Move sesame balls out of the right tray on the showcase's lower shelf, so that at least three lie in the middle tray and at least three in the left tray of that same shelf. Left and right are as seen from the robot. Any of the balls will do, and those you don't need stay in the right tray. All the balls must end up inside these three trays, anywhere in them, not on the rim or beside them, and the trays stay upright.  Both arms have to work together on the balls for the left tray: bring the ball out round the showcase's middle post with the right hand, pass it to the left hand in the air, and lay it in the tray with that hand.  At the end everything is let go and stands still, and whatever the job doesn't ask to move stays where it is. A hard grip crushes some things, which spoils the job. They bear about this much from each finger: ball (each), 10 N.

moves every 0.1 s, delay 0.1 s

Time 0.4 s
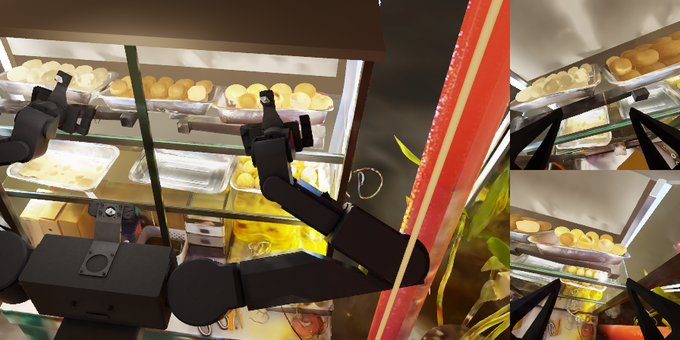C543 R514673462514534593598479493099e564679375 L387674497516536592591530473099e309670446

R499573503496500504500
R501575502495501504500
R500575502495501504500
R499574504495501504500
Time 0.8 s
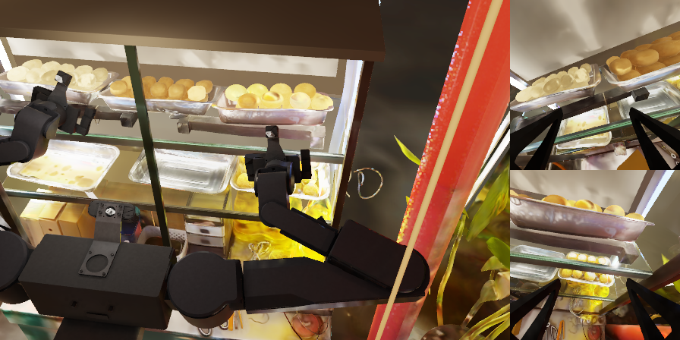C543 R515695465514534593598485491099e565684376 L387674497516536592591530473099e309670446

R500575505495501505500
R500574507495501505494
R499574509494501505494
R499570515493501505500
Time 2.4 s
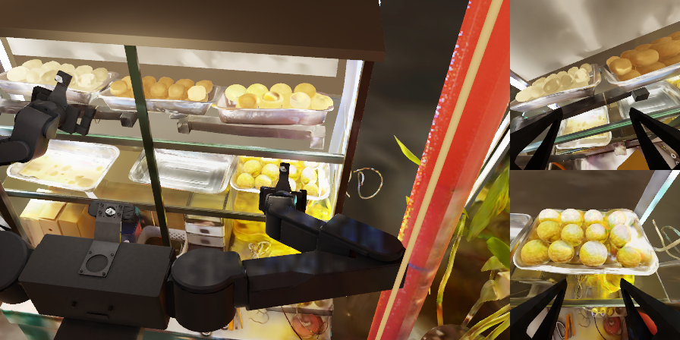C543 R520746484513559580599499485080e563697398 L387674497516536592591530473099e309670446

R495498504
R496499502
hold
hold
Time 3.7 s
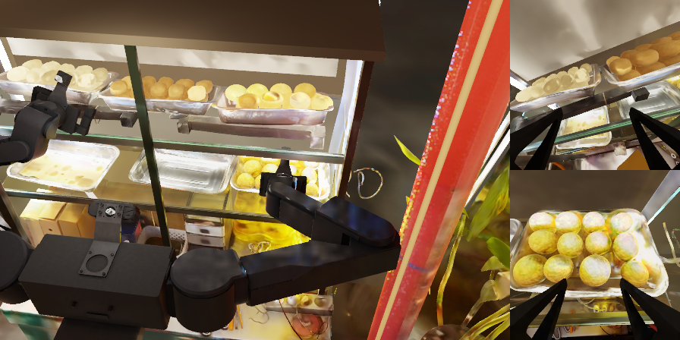C543 R522746495513569572598500482080e561694406 L387674497516536592591530473099e309670446

hold
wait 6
R500505505497500500493
R501510510495500501493
R503511514495500501489
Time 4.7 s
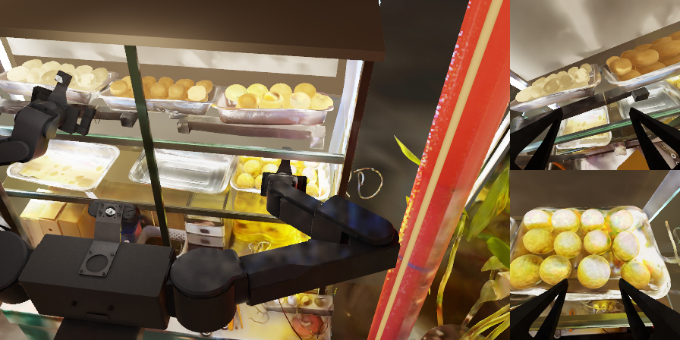C543 R521748496512572569599500483073e560695408 L387674497516536592591530473099e309670446

R505510513495501500493
R506508510496502500500
R503506509497501501500
R503505506497501501500
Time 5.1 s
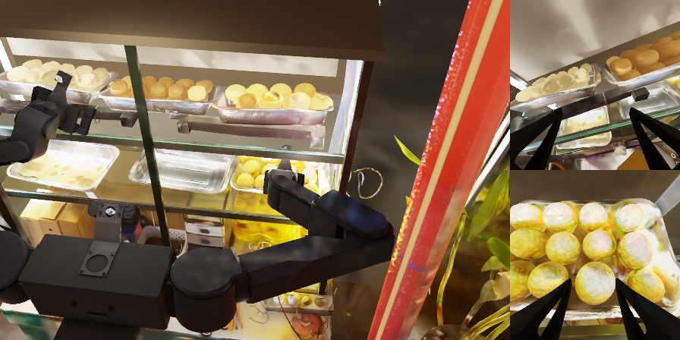C543 R522752500511576564599500483066e558695412 L387674497516536592591530473099e309670446

R504504505497501500500
R502503504
R502502504499500500500
R502501502
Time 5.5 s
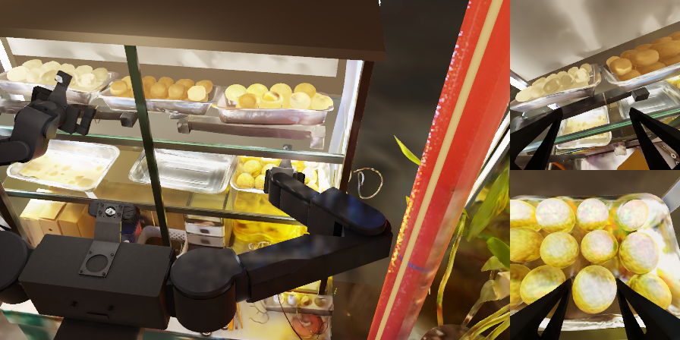C543 R522753501511578562599500483066e558695413 L387674497516536592591530473099e309670446

R503500501
R501499501500501500490
R501499501500501500490
R500499501500500500494
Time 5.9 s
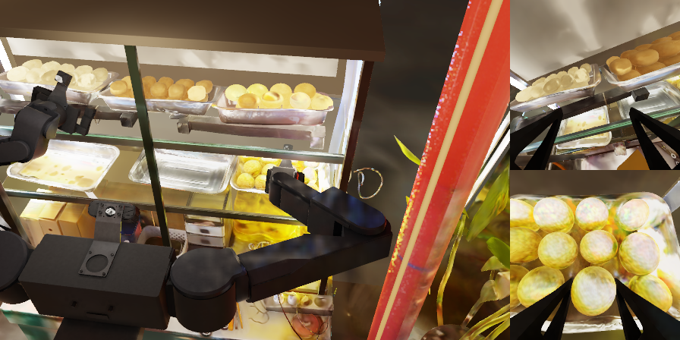C543 R523754501511578561598500483057e558695413 L387674497516536592591530473099e309670446

hold
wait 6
R500495499504500499500 L500503496501503499500
R500490499508500499500 L501506492502506498500
R499486495510500499500 L500512486502509496500
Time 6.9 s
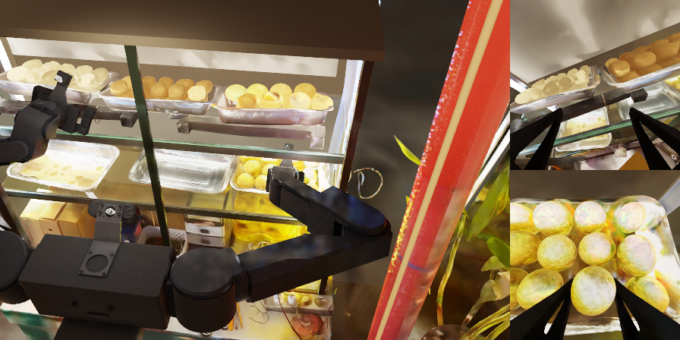C543 R523752502512575565598500482057e558695412 L388673496519533592591530470099e307672444

R499484492511499499500 L500516482502511496500e479522481
R504486489512499500500 L501519478503515495500e474528472
R506486489514499502500 L501520476505518494500
R504490491515497508500 L500525476503518492500
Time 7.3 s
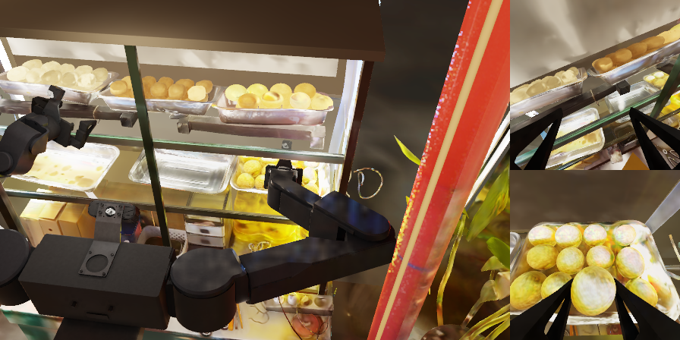C543 R522743502511561579599503484057e560696407 L390680489542526587584525452099e298681435

R501494494514494514500 L500526476502517491500
R503500495509493517500 L502527476503517491500
R506500498507494518500 L502532477501516491500
R508498498505493520500 L504537480499514489500
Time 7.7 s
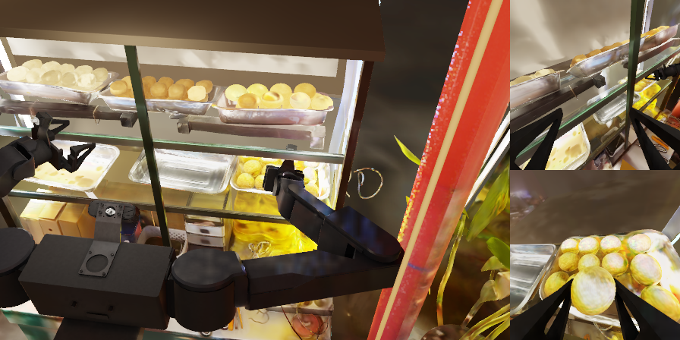C543 R516740502485545588596529502057e563699397 L392688480568512573571517432099e290689419

R504499495503491521500 L507540482499513489500
R500498489501491520500 L512549483497512489495
R493498485500490519500 L514550486497510487495
R481500479498488517500 L518553486496508487500
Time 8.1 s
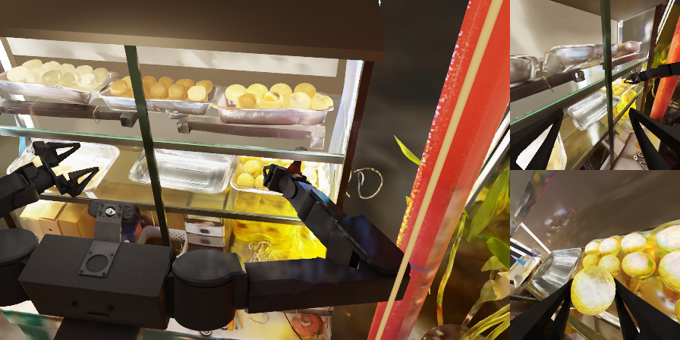C543 R510736499455531584579557521057e564700392 L396702472580494559560508420094e289693416

R474503476496488515500 L521553488495506487500
R459505472492488512500 L523552488495505487494
R447506470489487510500 L522551488496504487494
R431503468488485508500 L522550488496504488492
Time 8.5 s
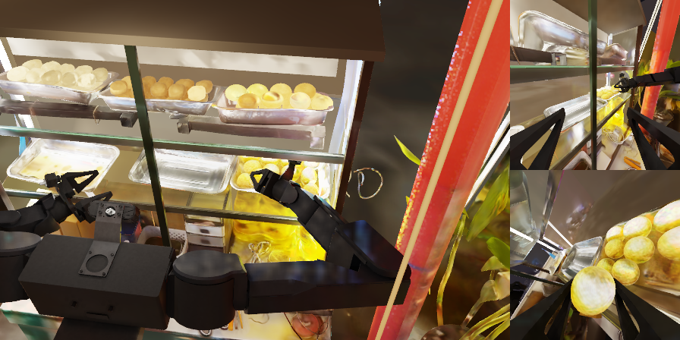C543 R497736491438528573563573526057e564702393 L405718466582477553554496416088e294705428

R425504469487485505500 L522550489496503489495
R422500469488484504500 L519546491497502490500
R425495470489485503500e487521534 L518543491497503491500
R426497471489487501500e482533538 L514536493498502493495
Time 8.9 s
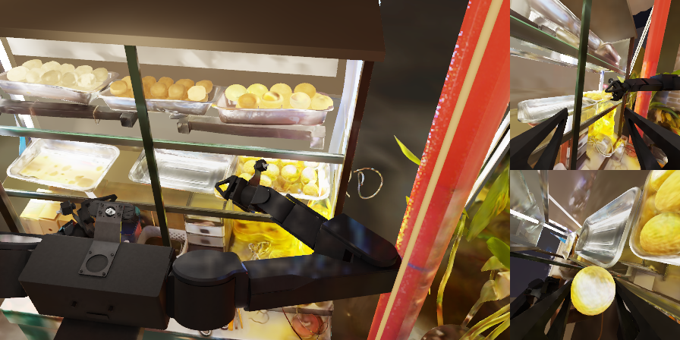C543 R471740482426540555557580519057e560708404 L412733461579463550548486413083e302722438

R425495470489487502500 L513533494498501495495
R426497467489487501500 L510526495499501496500
R429496470490488502500 L508522496499501497500
R439495473492489502500 L504515498
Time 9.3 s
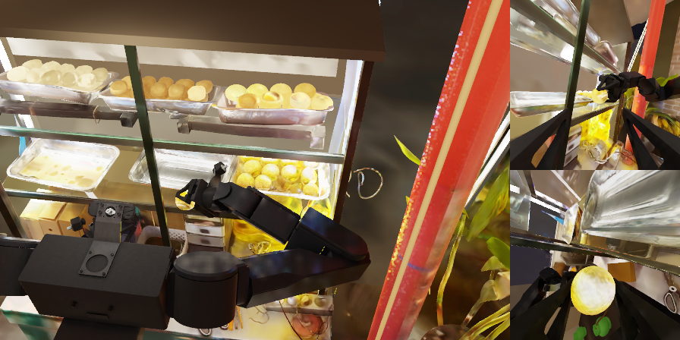C543 R443740473421549537556582512057e548724421 L416741460576457549546482413078e308732440

R449496477492492501500e452542535 L502510498
R464499482494495500500e460533524 L501505498
R469497485496495502500 L501505498
R487500492 L501505498
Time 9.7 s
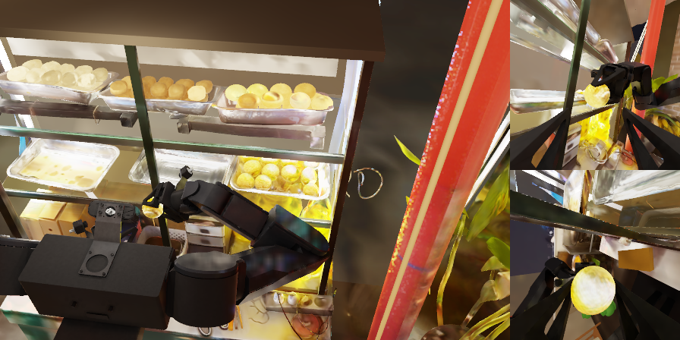C543 R426739467418552524555583509057e534736433 L417742460576457549546482413078e309733440

R498500498e495507500 L501504498
L501504498
L501502499
R499502498 L500501499
